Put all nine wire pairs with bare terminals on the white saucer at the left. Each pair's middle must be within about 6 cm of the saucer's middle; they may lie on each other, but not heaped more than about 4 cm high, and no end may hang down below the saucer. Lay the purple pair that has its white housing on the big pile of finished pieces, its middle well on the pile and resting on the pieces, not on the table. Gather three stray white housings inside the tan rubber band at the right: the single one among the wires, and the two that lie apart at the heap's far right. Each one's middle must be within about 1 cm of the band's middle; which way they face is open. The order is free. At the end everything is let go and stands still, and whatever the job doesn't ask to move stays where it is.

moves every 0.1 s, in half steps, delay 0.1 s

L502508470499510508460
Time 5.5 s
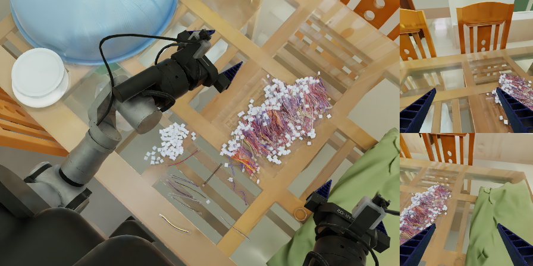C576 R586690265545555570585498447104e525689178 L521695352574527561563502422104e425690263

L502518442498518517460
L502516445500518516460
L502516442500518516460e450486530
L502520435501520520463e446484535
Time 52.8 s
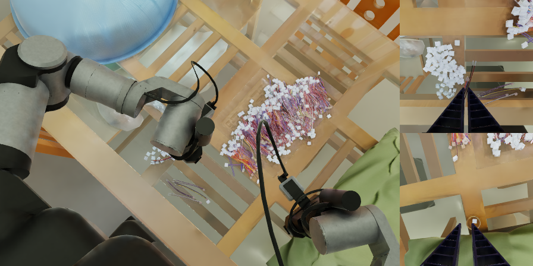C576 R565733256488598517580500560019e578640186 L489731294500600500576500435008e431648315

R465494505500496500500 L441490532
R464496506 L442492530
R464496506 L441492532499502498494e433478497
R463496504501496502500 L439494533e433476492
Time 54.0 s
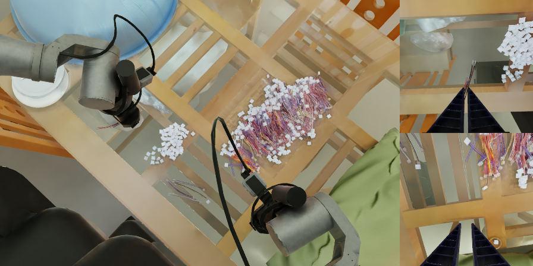C576 R544731258487598516577499564019e576644192 L452727315500600500573500432008e397627312

R463500504501496502500 L436498535
R464502503 L436498535500500500494
R466502502 L437498537
R464502503 L437498537
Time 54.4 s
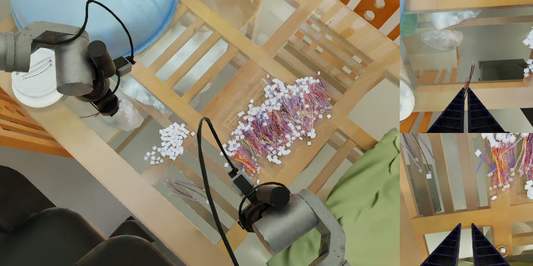C576 R537731259487598516576500565019e574647195 L439726322501600500572499431008e390618308

R464500503500496500500 L435498537501500502494
R464502503 L435500537
R464502503500496500500 L435500537
R464502503 L435500537
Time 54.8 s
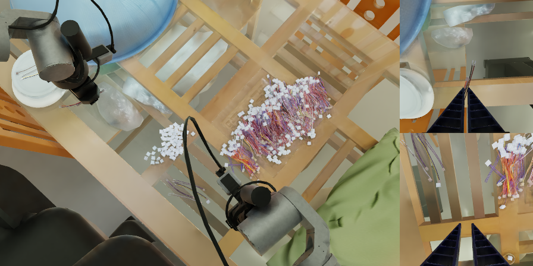C576 R530732259486598516575500566019e572649198 L427726329501600500572499430008e388611305

R465502505 L435500537501500502494
R465504505502496499500 L435500537
R465504505 L435500537
R464506503 L433502538500500500494
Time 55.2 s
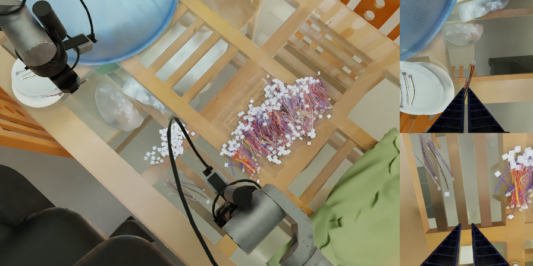C576 R523733260487598516574499567019e570651202 L414725336501600500571499430007e386608304

R466506502500496500500 L433502538
R468506502 L436502535
R480504503e487516506 L459502522
R481510502e485518504 L468504518
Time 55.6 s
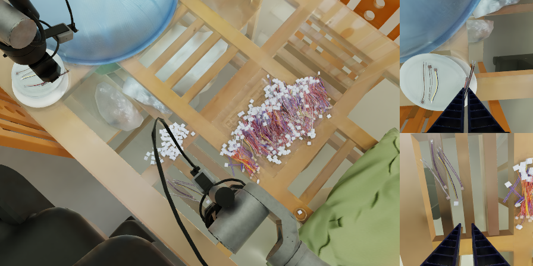C576 R517734261487598516573499569019e567654205 L402725343501600500571499429007e386608303

R477516500500498503500 L472506517
R476516501 L467506516
R481514502 L473504511500500503494
R483512501 L479504509
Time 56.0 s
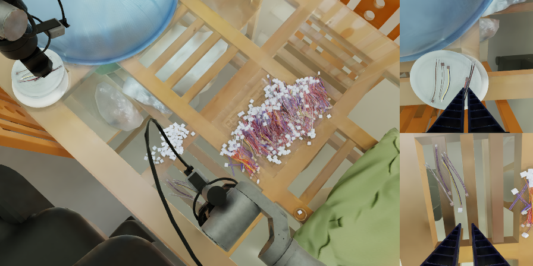C576 R513736261486598516572499570019e564656206 L397726346501600500571499429007e386610303

R486510498 L485504507
R489508499 L487504506
R490508500 L487504506
R490508500 L488504504
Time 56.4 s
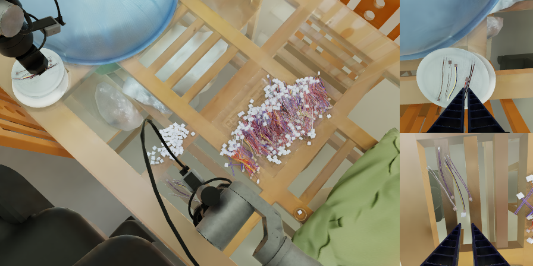C576 R511738261486598516572499570019e563658207 L394727348500600500571500429007e386611304

R489508499 L488502504
R492506499500498500500 L490502503
R494504499 L493502501
hold
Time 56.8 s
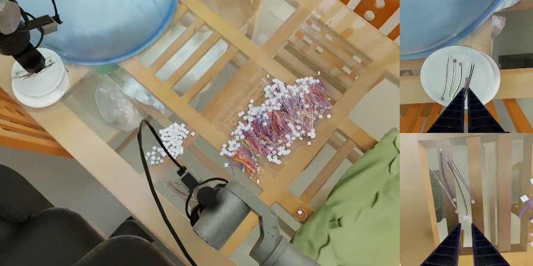C576 R510739261486598515572499570019e562659208 L392727349500600500571500429007e386612304

hold
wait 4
R498512501500508500500 L503512500
R496526501500516500500 L501524502
R496528498498510501500 L502522503
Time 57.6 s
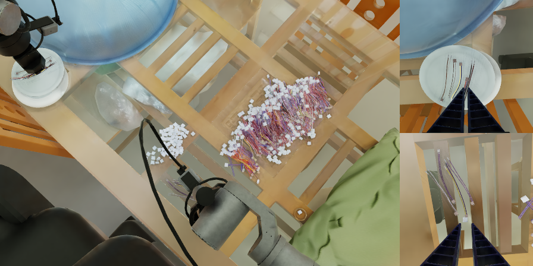C576 R509741262486598516574499567019e561660208 L392729349500600499571500429007e386613304

R499522498 L501514504
R500514500 L504510505
R499510498 L502508503
R500504500500500500480 L502504503502502499514
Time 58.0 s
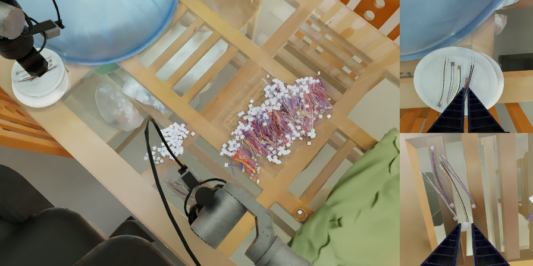C576 R509745262486598516576500565019e559662208 L392732349500600499571500429007e386616305

R500502500500500500480 L501500504502502499514
R500500500500500500492 L500500503500500500511
R500500500500500500493
R500500500500500500493
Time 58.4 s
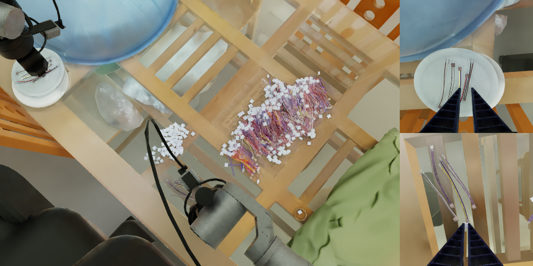C576 R509745262486598516576500565008e559662207 L392732349500600500570500429020e386616305

hold
hold
R500464500 L501468502
R500430500 L500438500
R503446508 L500454503
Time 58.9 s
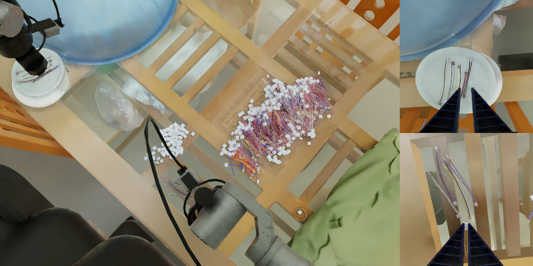C576 R508741261486598515576501565008e560661208 L392728349500600500571500429020e386614304

R504482505 L499490496
R503498500 L501504494
L499502496
L499502496
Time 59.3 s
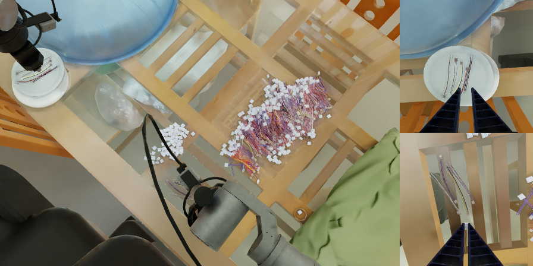C576 R509737262486598516576500565008e561659209 L392724350500600500570500429020e386610303

hold
hold
hold
hold
R509488498 L527492489500506500539
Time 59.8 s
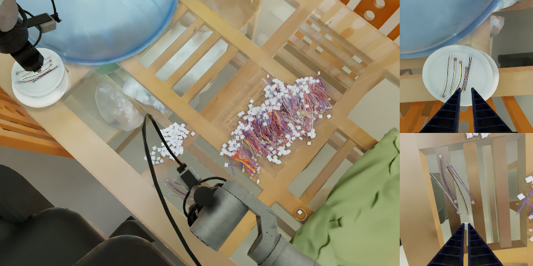C576 R509736262486598516576500565008e562658209 L392725349500600500570500429020e386610303

R518476496 L554486478500514500539
R520474499 L565486479500516497524
R523480500502502499493 L564492475500516497505
R529484498 L565496469502518499500
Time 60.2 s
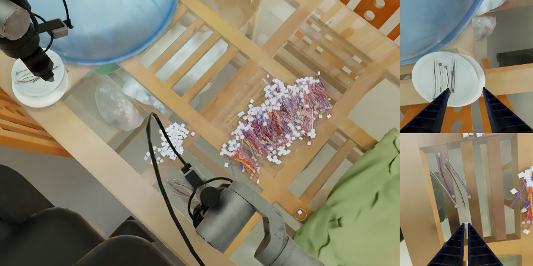C576 R512732261486598516576500565008e564656207 L401723345500600499565500424058e386607303

R530488496 L565498466500518497500
R530490496 L564498465500518497500
R530492496 L564498465502518499500
R529492498 L561498464499516498500
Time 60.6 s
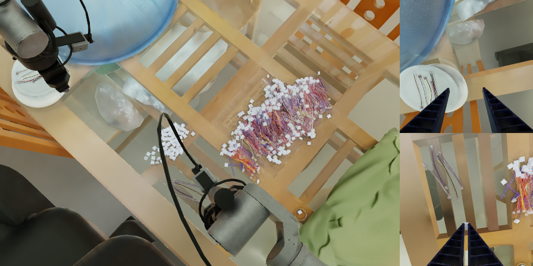C576 R518730260487598516576499564008e567653204 L412723338500600500555500417058e386606303

R530494496500502500493 L563502463499518498500
R533496497 L564502462500518500500
R530498496 L564502462499518498500
R530498496 L563502463500518497500
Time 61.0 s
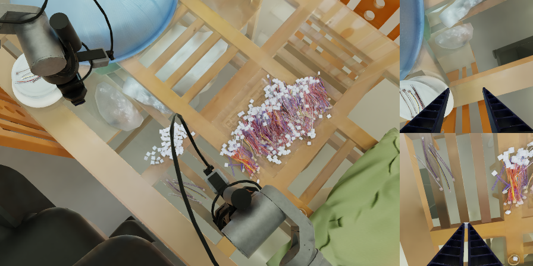C576 R525729259488598517577499564008e570651200 L424723330499600500545500411058e387609304

R533500494 L563504460502518499500
R535500495500504500493e507500477 L561504461499518498500
R532502495e505502478 L561502461499518498500
R533502494 L563502463502516499500
